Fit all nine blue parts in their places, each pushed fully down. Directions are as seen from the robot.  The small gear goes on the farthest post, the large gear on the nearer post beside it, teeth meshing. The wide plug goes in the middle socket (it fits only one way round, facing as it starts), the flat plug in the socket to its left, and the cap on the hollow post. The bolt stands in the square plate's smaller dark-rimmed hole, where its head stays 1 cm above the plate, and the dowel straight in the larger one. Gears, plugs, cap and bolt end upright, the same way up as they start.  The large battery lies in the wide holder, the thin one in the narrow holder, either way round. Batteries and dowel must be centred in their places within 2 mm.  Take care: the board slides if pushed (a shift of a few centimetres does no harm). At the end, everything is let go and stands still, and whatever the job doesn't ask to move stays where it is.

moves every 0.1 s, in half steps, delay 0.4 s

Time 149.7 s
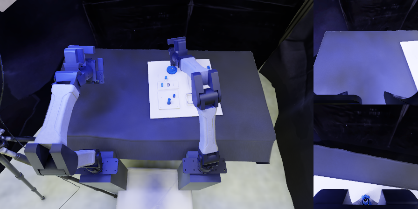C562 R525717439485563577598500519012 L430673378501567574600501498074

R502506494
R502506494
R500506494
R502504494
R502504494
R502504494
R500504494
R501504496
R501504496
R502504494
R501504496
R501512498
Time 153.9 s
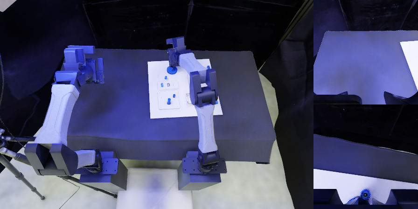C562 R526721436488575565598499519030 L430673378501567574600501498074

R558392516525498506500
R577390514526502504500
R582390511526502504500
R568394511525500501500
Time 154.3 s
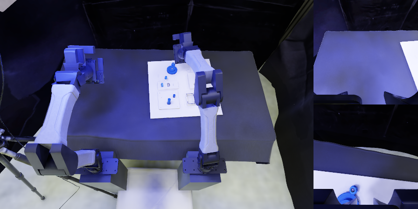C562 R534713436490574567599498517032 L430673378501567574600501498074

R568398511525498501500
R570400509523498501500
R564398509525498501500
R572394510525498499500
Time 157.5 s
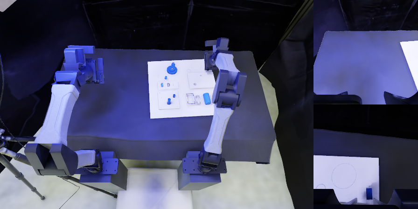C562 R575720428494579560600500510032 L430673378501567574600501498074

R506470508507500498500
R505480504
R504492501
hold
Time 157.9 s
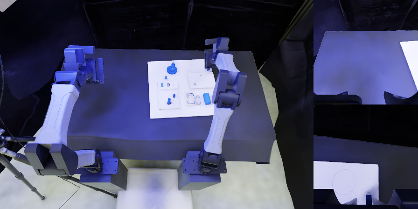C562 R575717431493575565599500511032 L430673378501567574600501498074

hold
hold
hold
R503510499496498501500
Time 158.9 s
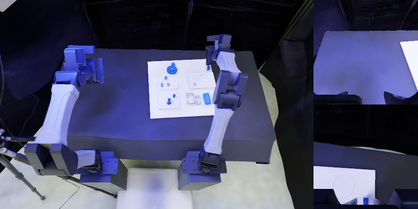C562 R576711433493572569599498512032 L430673378501567574600501498074

R495576482482498505500
R495578482482498503500
R497572482482500503500
R497570482484500503500
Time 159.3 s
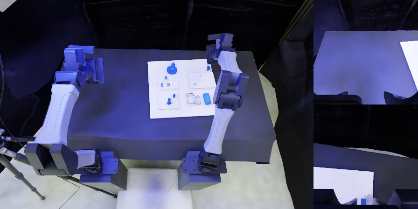C562 R577711434493572569599497513032 L430673378501567574600501498074

R495568482484500503500
R495566482484500503500
R495566482484500503500
R495564482484500503500
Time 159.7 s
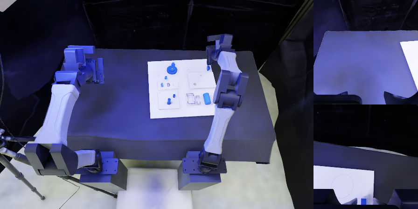C562 R577712434492572569599498514032 L430673378501567574600501498074

R497560482486500504500
R497542484489500503500
R497520489493500502500
R499502496
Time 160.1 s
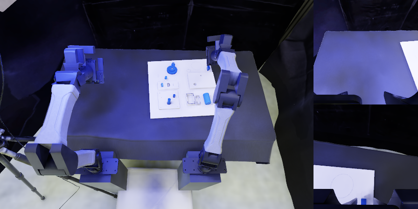C562 R577714433492573568599498514032 L430673378501567574600501498074

R501496498
R501496498
R499496497
R500496500
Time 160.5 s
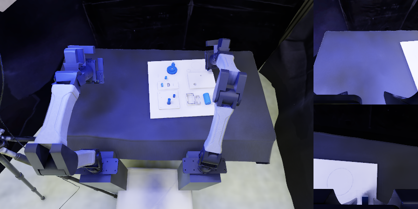C562 R577721432491577563599500514032 L430673378501567574600501498074

R500496500
R499494502
R499494502
R501494504
R501494504
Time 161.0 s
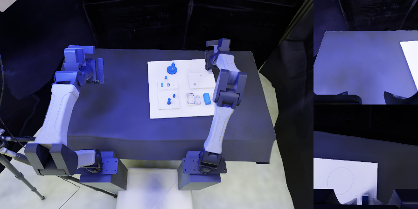C562 R577721431491577563599500514032 L430673378501567574600501498074

R501494504
R501494504
R501494504
R501494504
R501494504
R501494504
R501494504503500499468
R501494503503500499468
R499496502503500499482
R499496502503500499491
R499498502503500499491
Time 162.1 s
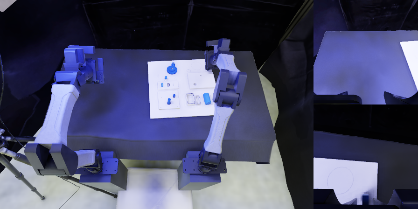C562 R577721431491577563599500514025 L430673378501567574600501498074

R499496502503500499491
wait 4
R501464503504500499491
R501430504509500499491
R494384500511500497491
R489342496516500497491
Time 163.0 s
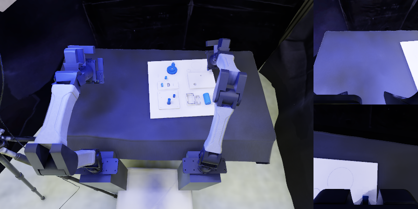C562 R577721431491577563599500514010 L430673378501567574600501498074

R463354484514502496491
R440388471509504497491
R427440458
R414498448490504499491
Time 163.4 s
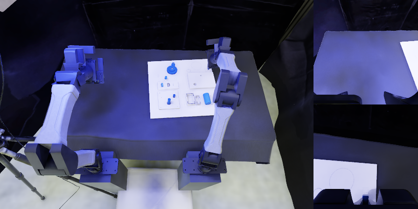C562 R577716431491576564599500514010 L430673378501567574600501498074

R418526447487508500491
R431526453490512499491
R432506462497514497491
R432484470506514495491
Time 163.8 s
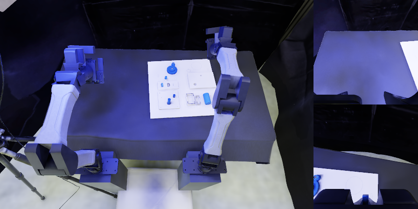C562 R569696429492569572599496515010 L430673378501567574600501498074

R432476475508514494491
R431478474508514496491
R431486472506514495491
R436492470504514495491
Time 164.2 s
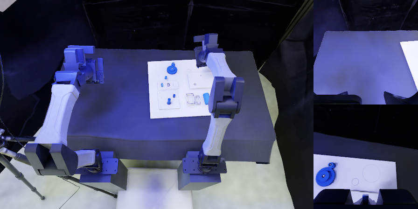C562 R556703420492575565599498514010 L430673378501567574600501498074

R435496467503514497491
R433494467503514497491
R437492468505514497491
R433492467505514497491
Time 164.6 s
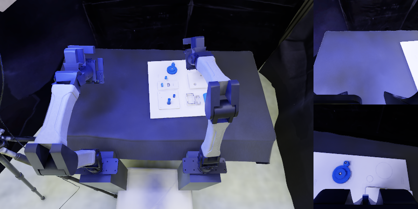C562 R543702415495575566599495513010 L430673378501567574600501498074

R431492466504514499491
R441494469504512499491
R450514472501512498491
R463530476497512497491
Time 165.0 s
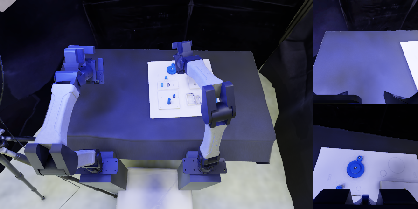C562 R531703410497575566599494511010 L430673378501567574600501498074

R472538481497510497491
R479538487497510497491
R488546490495508494491
R495550496494506494491
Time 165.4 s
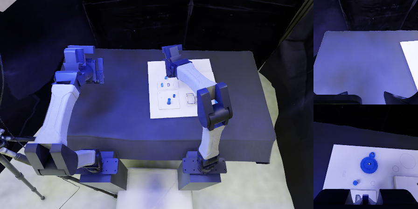C562 R520704405499575566599493509010 L430673378501567574600501498074

R499556497494506494491
R501556496492504493491
R502552494492504493491
R499546496494504494491
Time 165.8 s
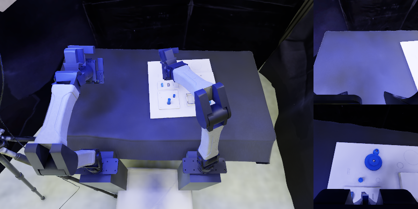C562 R517706403500575566600493507010 L430673378501567574600501498074

R499546497495504494491
R499548496493504496491
R499544496493504496491
R497538495495502496491
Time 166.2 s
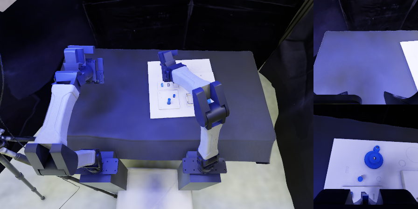C562 R517710403501576565599492507010 L430673378501567574600501498074

R497532495495502496491
R499528496495502496491
R497526495495502496491
R497526495495502496491
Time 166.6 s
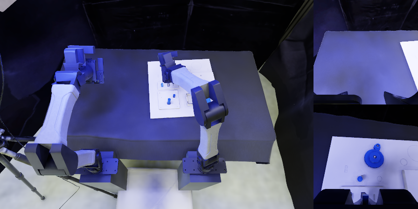C562 R517713403502577564599492506010 L430673378501567574600501498074

R499524496495502496491
R499516497
R500506500
hold
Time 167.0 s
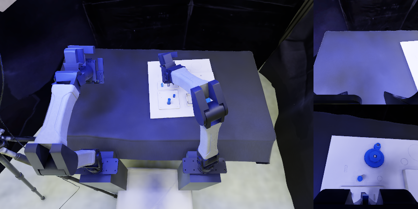C562 R517714402502577564599492506010 L430673378501567574600501498074

hold
hold
hold
R500502500
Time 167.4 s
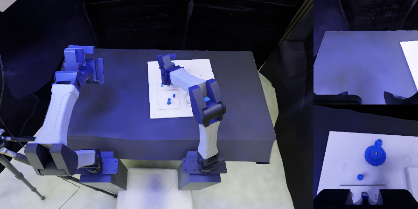C562 R517717402504578562599491506010 L430673378501567574600501498074

R501508498499500497491
R501514498
R501516498496500499491
R501516498
R501516498496500499491
R501510498
R500506500
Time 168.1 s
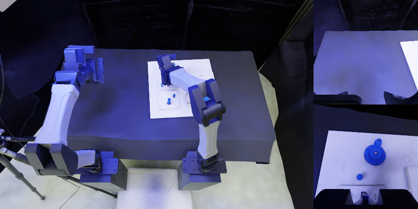C562 R517718402505578562599490506010 L430673378501567574600501498074

R500506500
R501506498
R500506500
R500506500
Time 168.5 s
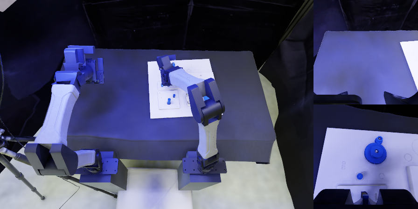C562 R517719402505579561599489506010 L430673378501567574600501498074

R500506500
R500506500
R500506500
R500506500
R501506498
R501506498
R501506498
R492504498499498502491
R486504498498496506491
R480502498500494508491
R473502500501494511491
R468500501501492511491
R468500501501492511491
R474496502501494511491
R475484507505494512491
R472482508507494513491
R473484513507494513491
R474486511507494513491
R474488511507494513491
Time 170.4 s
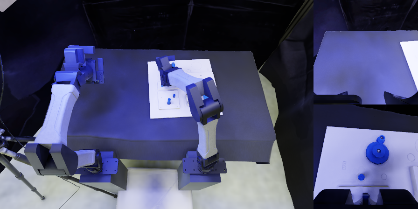C562 R516721402505579561599489506009 L430673378501567574600501498074

R474486511507494513491
R474486511507494513491
R474486511507494513491
R472486510507494513491
R474486509507494513491
R474486509505494512491
R474486509505494512491
R474488509505494512491
R482494503503496511491
R487500496502496513491
R489500496500496513491
R492506493500498515491
R495508490498498514491
R497512489498500514491
R500514485496500513491
R503518482496500513491
